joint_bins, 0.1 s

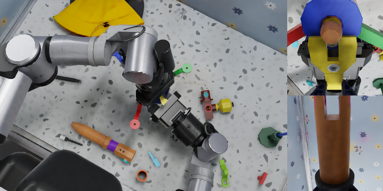R joints -26 -19 17 -59 -128 66 -24, 401 18 172, 26 96 0, -96 26 0, 22. L joints -87 31 -56 -79 89 87 -51, 383 -55 247, -6 -24 -97, 96 -26 0, 19. Camera 191 -101 1317, 16 9 -98, 48 -87 0

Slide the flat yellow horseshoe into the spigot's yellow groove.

128 128 128 128 128 128 128 0 129 130 128 127 128 128 129 1
